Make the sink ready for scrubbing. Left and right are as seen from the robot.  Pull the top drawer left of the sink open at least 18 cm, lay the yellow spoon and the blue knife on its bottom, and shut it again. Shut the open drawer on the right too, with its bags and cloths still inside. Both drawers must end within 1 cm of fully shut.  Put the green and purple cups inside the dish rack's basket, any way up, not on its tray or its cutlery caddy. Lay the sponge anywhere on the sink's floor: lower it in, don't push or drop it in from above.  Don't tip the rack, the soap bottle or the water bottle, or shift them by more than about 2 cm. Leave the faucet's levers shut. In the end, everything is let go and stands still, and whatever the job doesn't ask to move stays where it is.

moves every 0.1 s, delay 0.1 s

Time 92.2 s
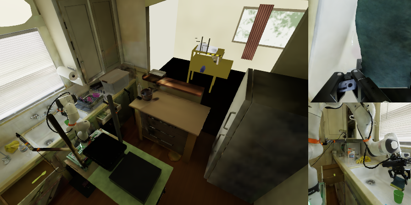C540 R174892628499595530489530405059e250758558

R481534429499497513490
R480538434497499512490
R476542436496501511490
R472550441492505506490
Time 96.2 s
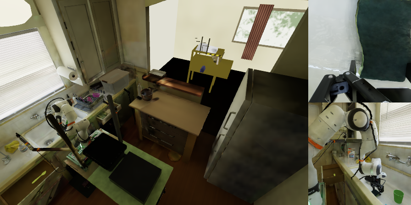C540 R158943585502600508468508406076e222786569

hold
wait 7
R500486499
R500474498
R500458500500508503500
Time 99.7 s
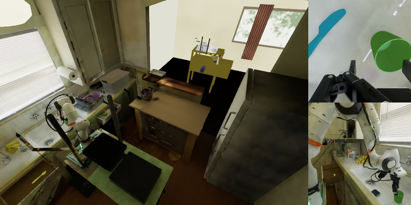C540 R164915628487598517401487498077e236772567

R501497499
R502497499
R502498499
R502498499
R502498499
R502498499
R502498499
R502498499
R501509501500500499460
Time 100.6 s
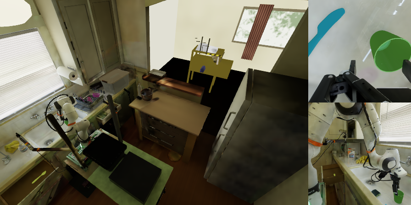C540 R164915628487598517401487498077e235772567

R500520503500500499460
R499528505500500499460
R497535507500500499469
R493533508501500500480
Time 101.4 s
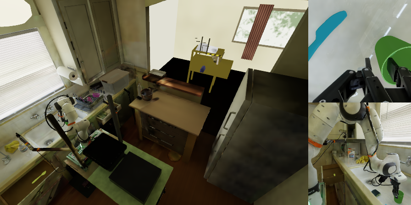C540 R164925629488598516401489498033e232778571

R495509507
R495508506
R496507505
R496507505
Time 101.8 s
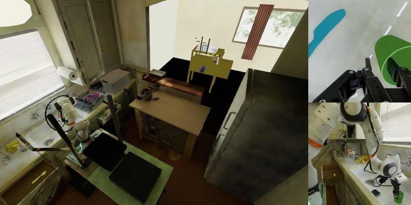C540 R164925629488598516401488498033e231779571

R496507504
R497506503
R498504501
hold
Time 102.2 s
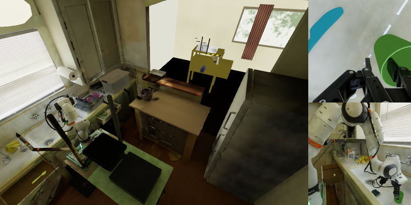C540 R163927630488598517401488498033e230780572

hold
R501498500
R501498500
R502498500
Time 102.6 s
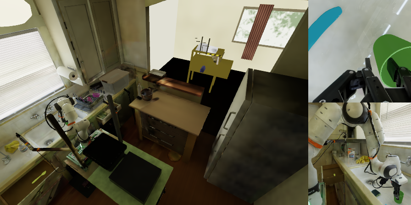C540 R163928630487598517401488498033e229781572

R502498500
R502498500
R501498499
R501498499
R501498499
R501498499500500500468
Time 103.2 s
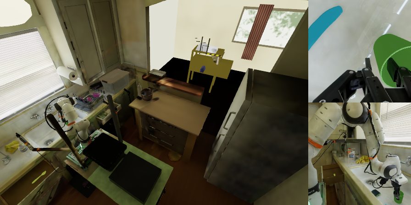C540 R163928631488598517401488498033e229781572

R501498499500500500468
R501498499500500500471
R501498499500500500481
R502499499500500500491
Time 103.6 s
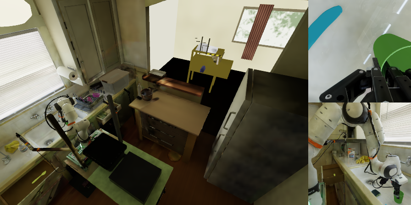C540 R163927631487598517401488498005e230781572

R502499499
R502500498
R502499499
hold
hold
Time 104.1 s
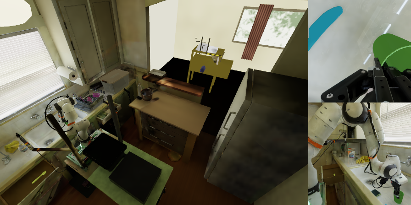C540 R163927630488598517401488498005e230781572

hold
hold
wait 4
R499487500
R499473500
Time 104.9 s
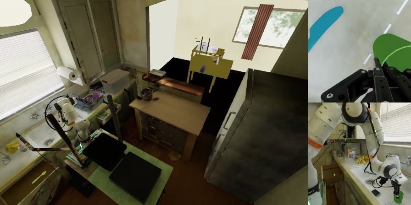C540 R163927630488598517401488498005e231779571

R504452503
R510435504499499499496
R522422510498498498496
R532415515497497497496
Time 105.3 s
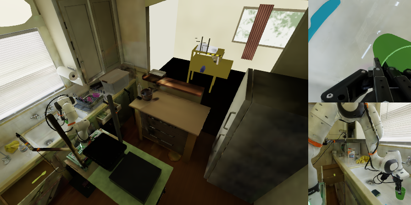C540 R163912634486597520401486498005e237772568

R540415520497497497496
R543417522497498498496
R543421523498498499496
R541424524498499499496
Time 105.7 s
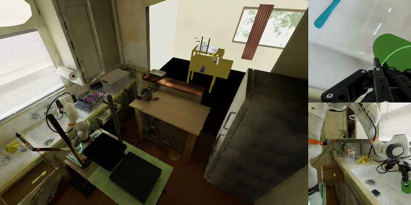C540 R176886645488597521401488498005e250760560

R540427525499499500496
R538429527
R538430530499499500496
R537430534499499501496
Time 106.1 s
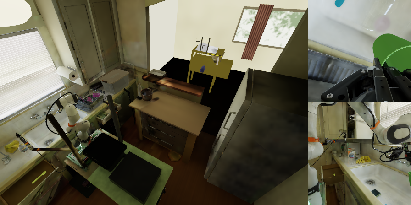C540 R191864655489597523401489499005e259753551

R538432538500499501496
R538435541500498501496
R540439545501497501496
R541443547501496501496
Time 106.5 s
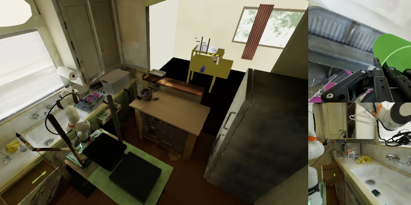C540 R206843667490595528401490500005e264750546

R544450551502495501496
R546455554503493501496
R549465557503491500496
R550474561503489499496
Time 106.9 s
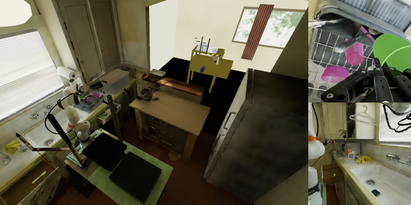C540 R225827682491593534400492497005e267750547

R551489565503485498496
R551501568502481497496
R546516563499476496496
R540526558496471495496
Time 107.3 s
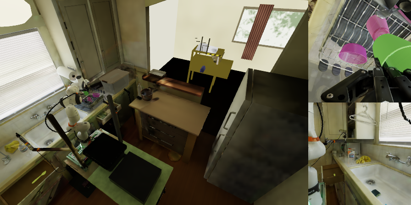C540 R247824697491592538401498483005e269753555

R523537544489465497496
R510544532483460498496
R495550521481461502496
R485554516481463505496
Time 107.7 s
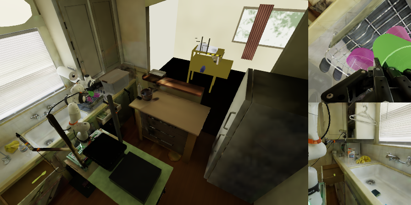C540 R258835703488597520412499453005e271761569

R481556514486474506496
R481557513492483506496
R482554511496490506496
R482551507498493506496
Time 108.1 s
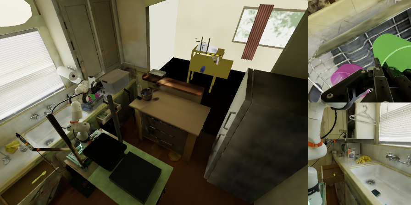C540 R257853704485599505422491438005e272771581

R484541508500495506496
R485535507501496506496
R486527505501497506496
R486521505502497506496
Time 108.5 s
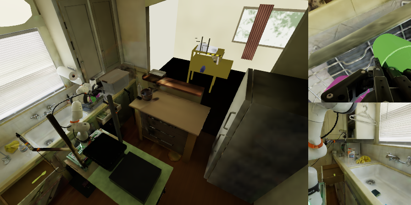C540 R256864705484599504423490437005e272774584

R486516504502497505496
R486513504501497505496
R486510504501497505496
R487507505501497505496
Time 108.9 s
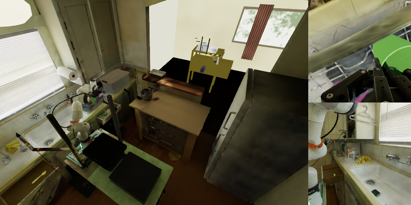C540 R256867705484599504423490437005e272775585

R487506505501497505496
R487506505501497505496
R487506505501497505496
R487506505501497505496
R489505505501498504496
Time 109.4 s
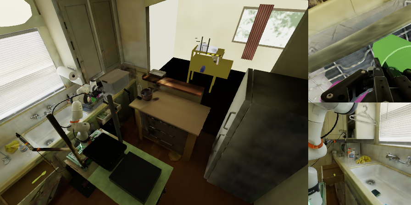C540 R255868705482598505424489436005e272775585

R493504504501499503496
R497501504
R499499503
R500498502
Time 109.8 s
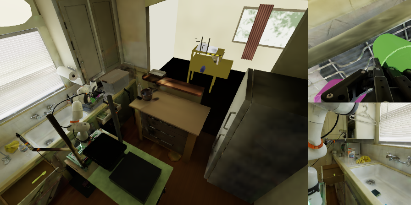C540 R253869706480598505425488435005e272776586

R500498502
hold
hold
hold
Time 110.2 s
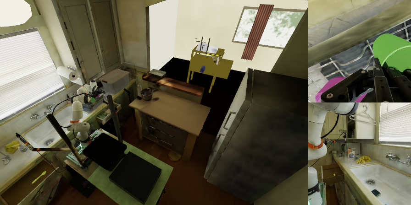C540 R253868707480598506425488435005e272776586

hold
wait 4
R500499499499500500524
R500500499499500500524
R500500498499500500522
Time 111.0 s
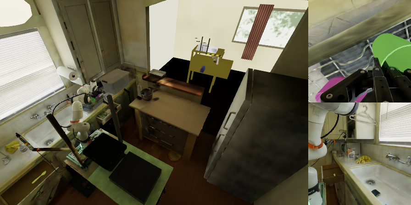C540 R253868707480598506425488435016e272776586

R500500498499500500512
R500500498
R500500498
hold
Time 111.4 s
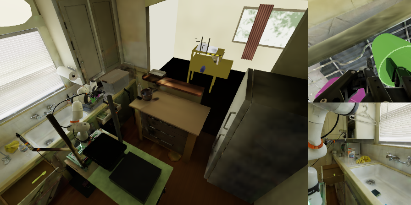C540 R253869707479598505425488435029e272776586

hold
hold
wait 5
R503486499
R506473499
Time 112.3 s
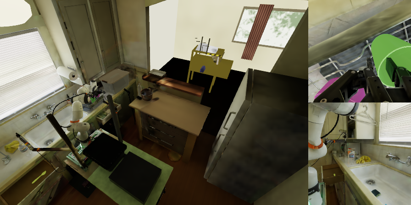C540 R253868706479598505425488435029e272776586

R510453495502498497500
R512438490503496494500
R508430470506491487500
R504429453508486481500
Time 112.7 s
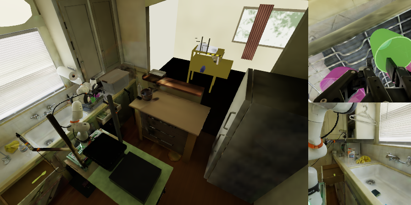C540 R255854707481598507427491433029e272771581

R496441430508482476500
R490452411507480474500
R488470398506479474500
R489484393505479476500
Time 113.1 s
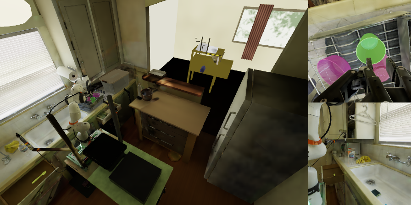C540 R248837690502599511441510420029e269759565

R493504393502479481500
R495519397500479486500
R503541408498480494500
R509557417495481500500
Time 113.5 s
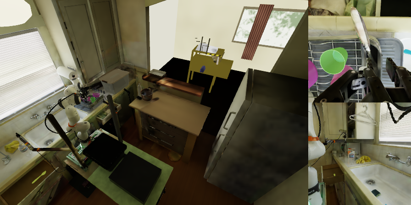C540 R242838661515599508460514410029e268750545

R521570431494483507500
R526577440493485513500
R537577450495488517500
R545575456498490518500
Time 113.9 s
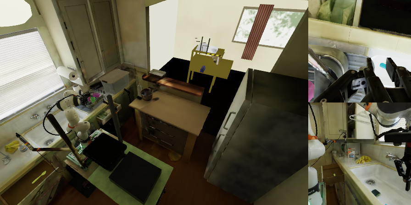C540 R247860643506600499472501404029e271748537

R555566460502492517500
R562559462506493516500
R569550464509496514500
R573543466512498512500
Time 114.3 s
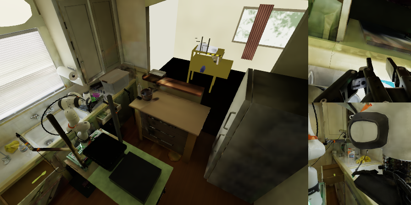C540 R265881633488599499478496403029e275748537

R574537470514501509500
R573534474514504507500
R566533482513508503500
R561535489511512501500
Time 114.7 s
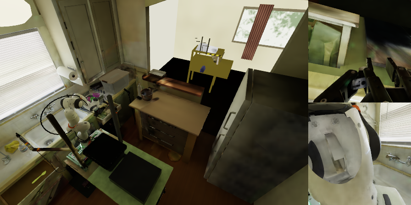C540 R287892625478597512472505404029e279748539

R548541500506518498500
R539547509502523495500
R526554520497529493500
R517560528494533491500
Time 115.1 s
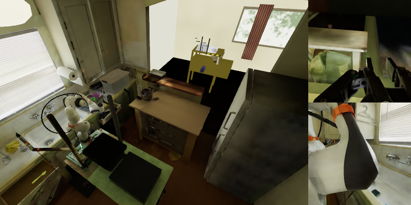C540 R298902627479595522449509415029e277752551

R512563527493531490500
R511564524492528490500
R512562518495518492500
R514557515497511494500
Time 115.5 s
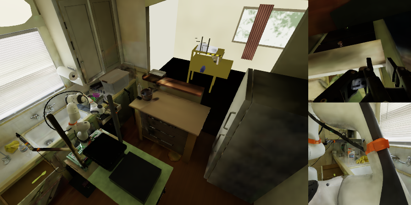C540 R297919635488597520427505432029e270762570

R511544513500505497500
R507531512502502499500
R499516512504500502500
R490506512505499504500
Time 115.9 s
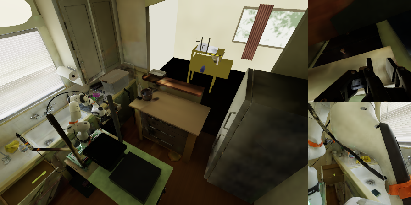C540 R298931639489597521424505436029e268771582

R475500516506498508500
R462497520508498511500
R450497525509497514500
R443497528510497515500
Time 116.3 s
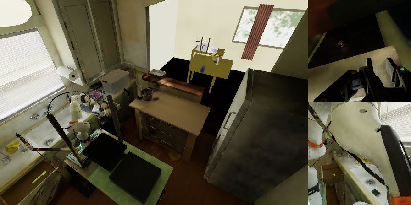C540 R290932644480594527423502436028e269774584

R441497530511497516500
R441497529511497516500
R450498524509498514500
R460498520508498511500
